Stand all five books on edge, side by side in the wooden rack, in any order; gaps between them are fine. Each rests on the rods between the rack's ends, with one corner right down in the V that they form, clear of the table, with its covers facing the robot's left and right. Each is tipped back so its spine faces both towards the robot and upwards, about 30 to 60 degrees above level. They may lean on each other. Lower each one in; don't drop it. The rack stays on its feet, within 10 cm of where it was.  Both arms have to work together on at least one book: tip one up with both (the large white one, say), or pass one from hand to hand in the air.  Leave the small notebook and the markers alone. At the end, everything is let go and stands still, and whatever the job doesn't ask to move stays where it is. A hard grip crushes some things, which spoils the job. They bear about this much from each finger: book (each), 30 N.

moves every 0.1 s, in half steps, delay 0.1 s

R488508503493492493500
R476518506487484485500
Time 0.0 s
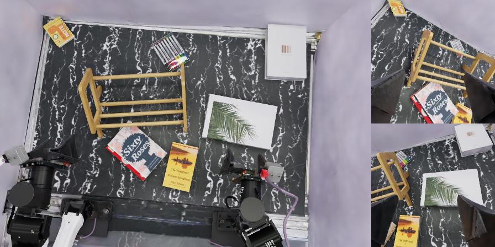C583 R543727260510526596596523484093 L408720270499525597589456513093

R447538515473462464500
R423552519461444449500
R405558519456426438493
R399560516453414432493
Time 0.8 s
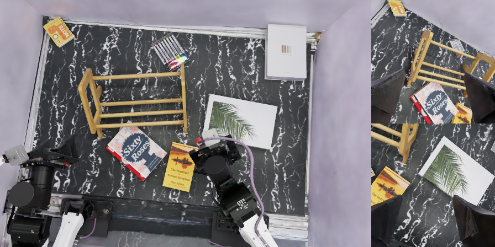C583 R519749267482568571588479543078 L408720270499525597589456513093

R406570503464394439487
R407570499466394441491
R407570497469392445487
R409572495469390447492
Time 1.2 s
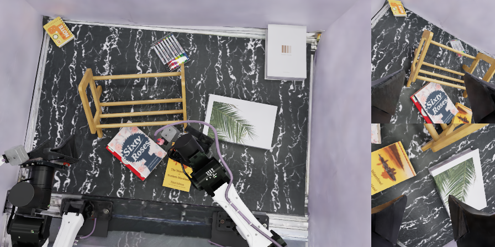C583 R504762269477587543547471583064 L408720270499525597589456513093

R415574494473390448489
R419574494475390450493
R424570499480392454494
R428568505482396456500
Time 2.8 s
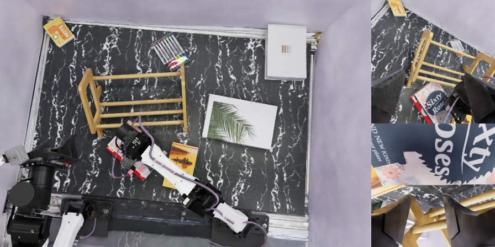C583 R471796274504600506425499566051 L408720270499525597589456513093

R508492495
R506494497
R504496500
hold
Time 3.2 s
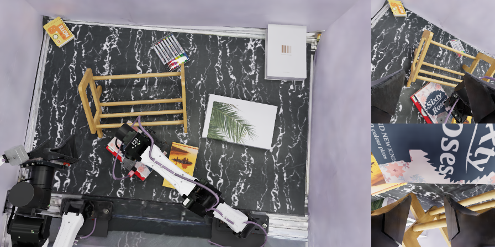C583 R472795273507600506424501565051 L408720270499525597589456513093

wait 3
R500506500
R500512500
R500530500
R502546498
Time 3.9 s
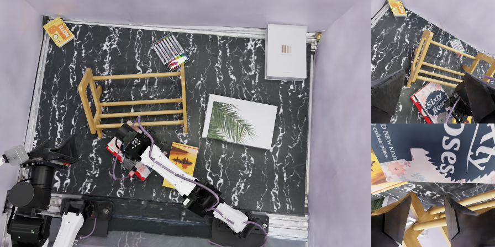C583 R472795273507600506424502565051 L408720270499525597589456513093

R504560496 L502512498494506505500
R500562498 L504522498489510507500
R492552497 L507554491475526514500
R485546493 L511582487462540522500
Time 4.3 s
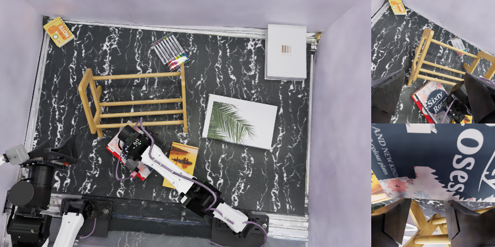C583 R474802272509599504424504565051 L408721270500527596590457513093

R476534484 L516608480451554517500
R471528475500502504500 L528622473443566511500
R468526463495506507500 L533630467441570492492
R463526453491506509500 L536632458441572475492
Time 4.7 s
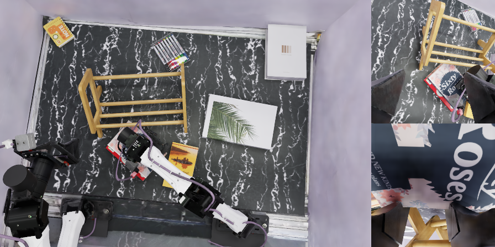C583 R473804272509599508424502565051 L406736269512550586594466507092

R461526445483510516500 L535630448444564455491
R458526440478514520500 L539624442448558439500
R453526430470518527500 L544614434453550424494
R444524419463522534500 L546604429458540414500
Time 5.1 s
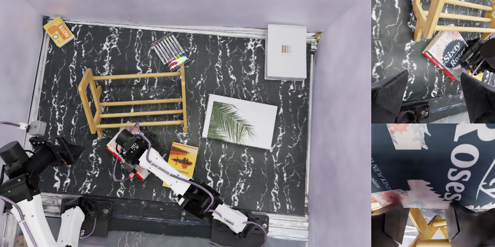C583 R472804271509599509427501568051 L406759265541570559586449501082

R435522408458526542500 L548590429467530411500
R428518400454530548500 L548578433473522410500
R424516399453530553500 L547558439484512419500
R420512399453532555500 L543544448491506429500
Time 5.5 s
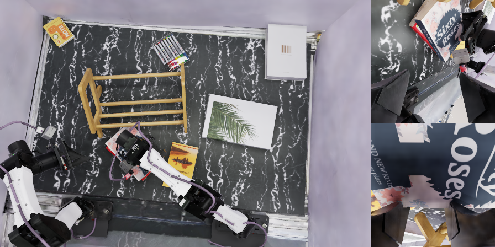C583 R470804266501600501435500576051 L409779255573559535559420511079

R419508403453530557500 L537522462501500444500
R419504407455530556500 L532508473504498455500
R415502410455530558500 L523490488507496469500
R412502414457530560500 L518480494506494477500
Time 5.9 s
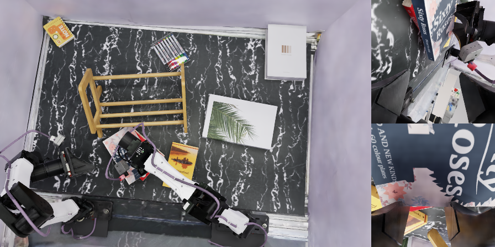C583 R465804259483598492447498584050 L413788248586541529538409515079

R412502420459526560500 L512472501504492484500
R412502424461524558500 L512470501500492484500
R417504433465518552500 L512470501498492484500
R424504441470512545500 L512470501498492484500
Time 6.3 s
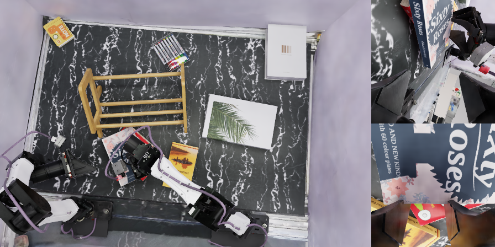C583 R460804254465593488460497592050 L413788248587538530536408511079

R441500451475504536500 L510474499497494486500
R456498460479500530500 L508480499497496488500
R481488470482496526500 L506486497497498492500
R502480480484494524500 L504492498
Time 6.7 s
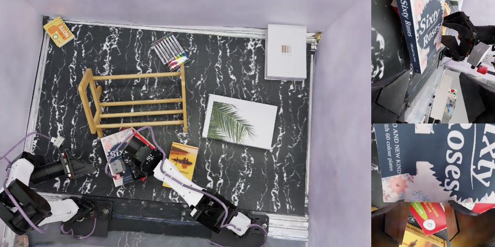C583 R457803251456589486466498594050 L414785248588533533531406512079

R510478483486494521500
R517474486488494517500
R511474489491496513500
R507474491493498511500 L500504500
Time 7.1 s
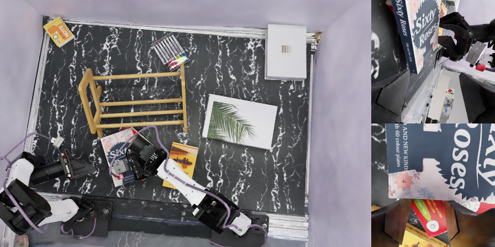C583 R458803250452586481464501593050 L415784248589532533529405513079

R503476490495498511500 L500504500
R501476490495498511500
R501476490495498511500
R501476490495500511500
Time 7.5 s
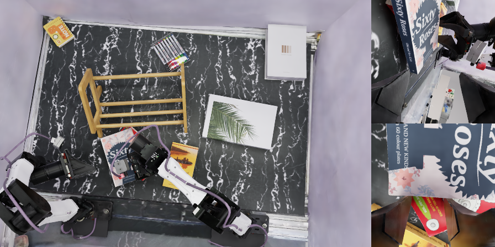C583 R459803250452585480464502593050 L415784248589532533529405513079

R501476492497500510500
R498482496499500508500
R494490501
R494500503
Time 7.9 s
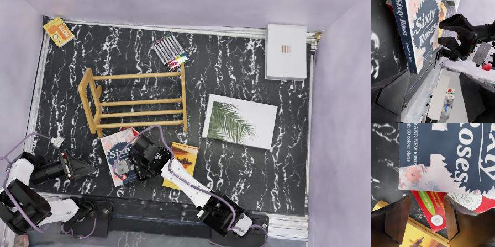C583 R460800248449583478463502593050 L415784248589532533529405513079

R496506504
R496506504
R496506504
R498506504
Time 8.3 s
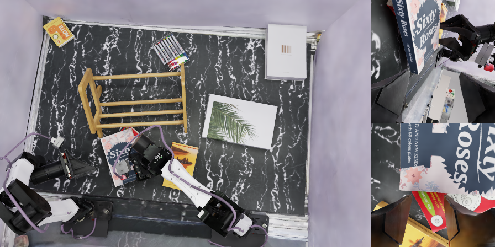C583 R459799248448582477463502593050 L415784248589532533530405512079

R500506502
R500506502
R502506502
R502506502
R502506502
R502506500 L502508500
R502506500 L506514503500498498500
R502506500 L515532511501496494500
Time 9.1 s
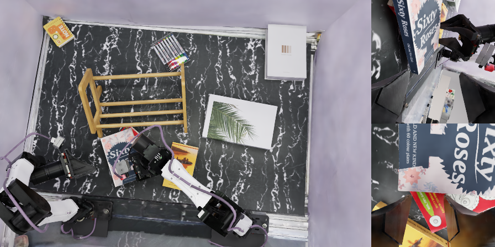C583 R459799249448582478463501593050 L415785248589532533529405513079

R502506500 L520542518503496492500
R502506500 L516534521507496493500
R502506500 L513532527510492495500
R502506500 L509528529512490497500
